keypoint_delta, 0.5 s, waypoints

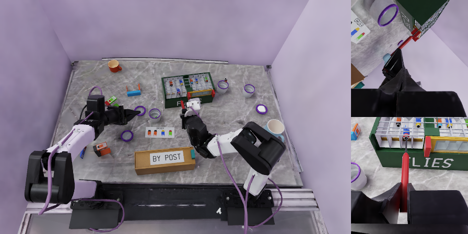R 66 858 527, -22 20 96, 98 0 22, 12. L -149 805 494, 59 55 60, -7 -70 71, 0. Camera 965, 2 86 51, 100 -2 0

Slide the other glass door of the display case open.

R497502508514501502491501497 L500500500500500500500500500
